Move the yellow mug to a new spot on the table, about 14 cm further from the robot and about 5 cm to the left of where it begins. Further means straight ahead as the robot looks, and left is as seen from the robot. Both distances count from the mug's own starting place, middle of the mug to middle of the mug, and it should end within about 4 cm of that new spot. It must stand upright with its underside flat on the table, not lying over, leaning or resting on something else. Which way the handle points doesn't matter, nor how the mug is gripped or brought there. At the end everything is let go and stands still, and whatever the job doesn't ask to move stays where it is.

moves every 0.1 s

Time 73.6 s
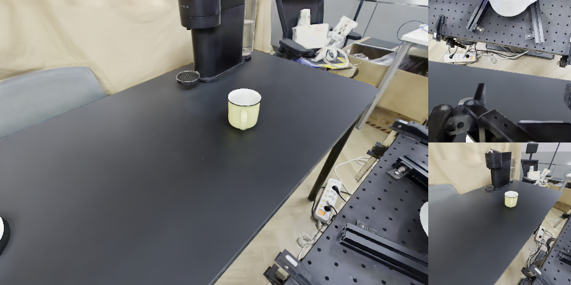C542 R536508318538593496440521423089e614428265

R498510511500501502460
R496520522500501504460
R496520523500502505460
R497525530499502505469
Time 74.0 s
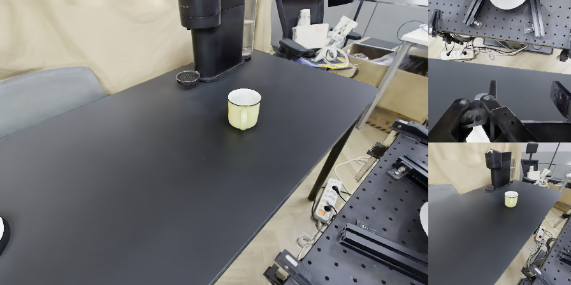C542 R535512322534594496437519425060e613427266

R496527535499501506480
R496530539499501507490
R496532541499501507500
R496533542499501507500
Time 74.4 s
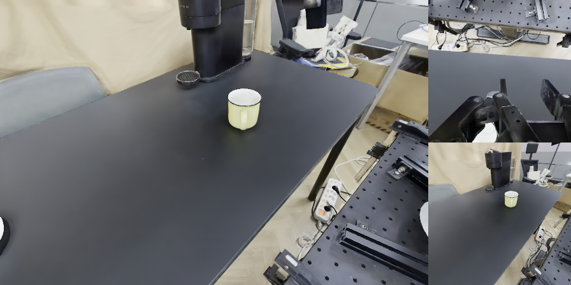C542 R533521332527596494434514426044e610426269

R495533542500500507500
R495533542500500507500
R495533541500500507500
R495533541500501507500
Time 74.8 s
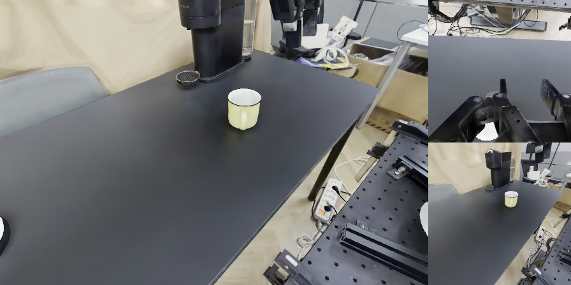C542 R531530343520598493432509428044e605424275

R495533542499501507500
R495533542499501507500
R494533542499501507500
R493534542499501507500
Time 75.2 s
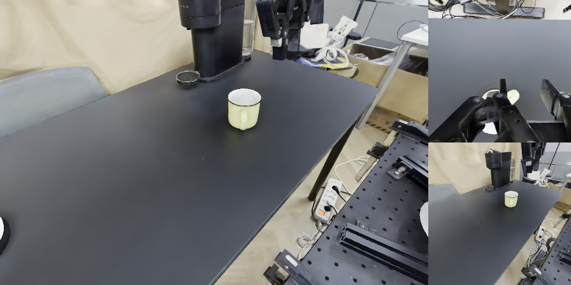C542 R530540354513599492429503429044e599423283

R493534541499501508500
R492533541499501508500
R490533541499501508500
R489532542499501508500
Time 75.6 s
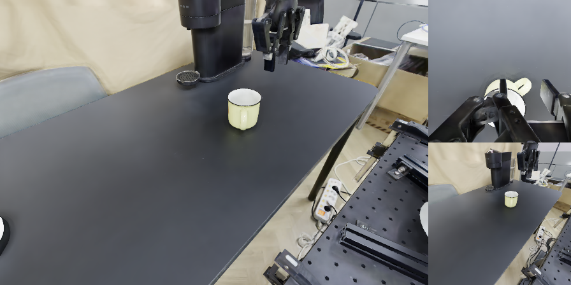C542 R529550365506600492428499431044e593423292

R488532543498501509500
R488532544498501509500
R489531543498501508500
R490528540499501507500
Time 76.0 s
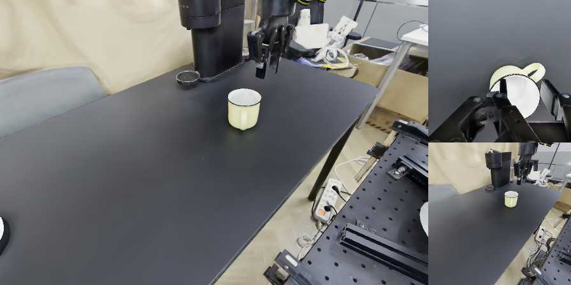C542 R527558374498600491427492432044e587425302

R491524535499501506500
R491519530500501505500
R492515526500500505500
R493511522500500504500
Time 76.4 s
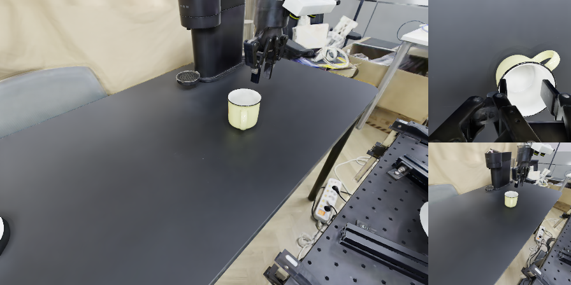C542 R526565381494599490426489434044e582427310

R494509520500500504500
R495507518500500504500
R495506517501500504500
R496506516501499503500
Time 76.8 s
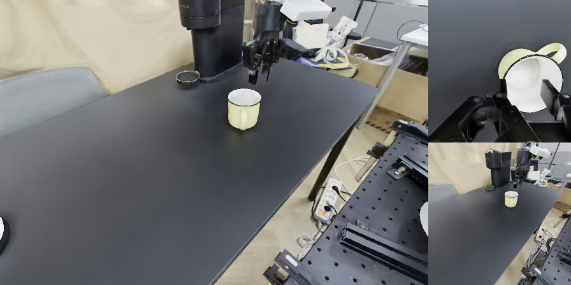C542 R525568385492599489426487434044e580429313

R496506516501499503500
R496505514
R496503512
R497501510
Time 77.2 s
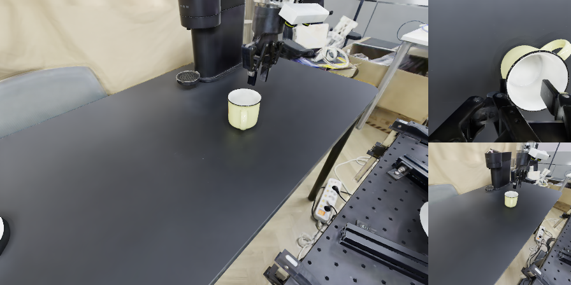C542 R525570387491599489426486434044e579430315

R497500509
R497499508
R498499507
R499500504
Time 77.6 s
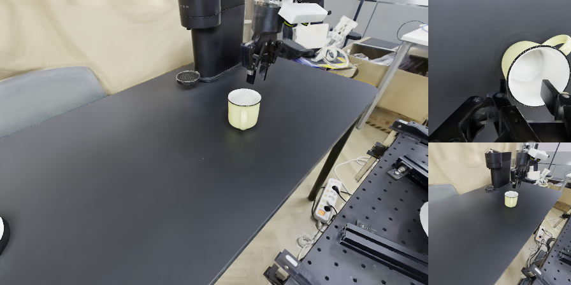C542 R524569388489599490427485434044e578430316

R500501502
hold
hold
hold
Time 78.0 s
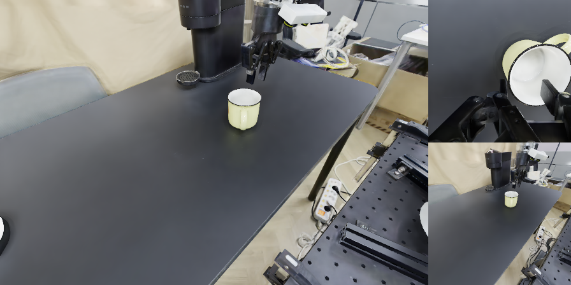C542 R524570389489599490427485434044e578430316

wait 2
R500508502
R501518504
R501530505
R501538504
R500531503
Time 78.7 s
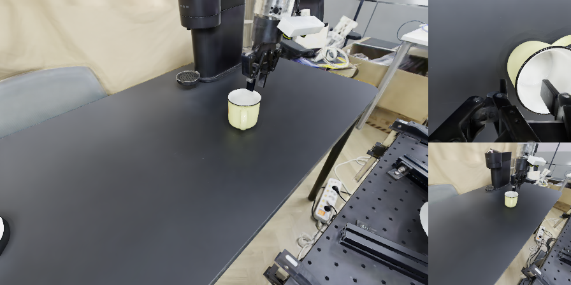C542 R525577390489599490427485434044e576433320

R499526503
R497522502
R496515502
R496512500
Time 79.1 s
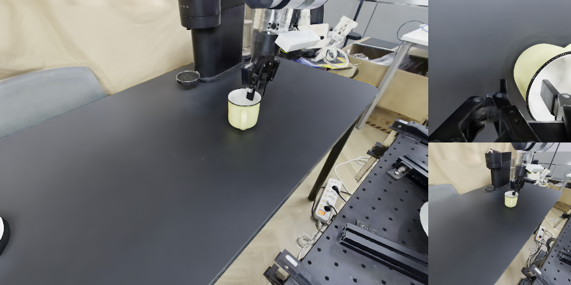C542 R525584390490599490426486434044e573436325

R496506500500500501460
R497503500500500501460
R497500499500500501460
R497499499499500501470
